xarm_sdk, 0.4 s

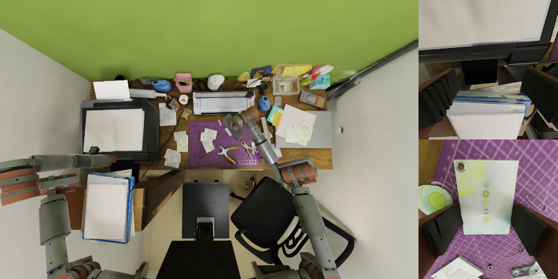R 605 -178 20, 3 -5 -100, -83 -56 0, 59. L 433 430 272, 0 -1 -100, -3 -100 1, 72. Camera 462 -37 897, 9 0 -100, 0 -100 0
right.set_servo_cartesian([604.9, -178.2, 19.8, 180.0, -3.2, -55.9])
right.set_gripper_position(696)
left.set_servo_cartesian([433.4, 429.9, 272.2, 179.2, -0.2, -1.8])
left.set_gripper_position(850)

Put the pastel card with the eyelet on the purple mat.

right.set_servo_cartesian([605.6, -180.0, 25.2, 180.2, 1.5, -56.4])
right.set_gripper_position(653)
left.set_servo_cartesian([433.7, 430.1, 272.2, 179.2, -0.2, -1.7])
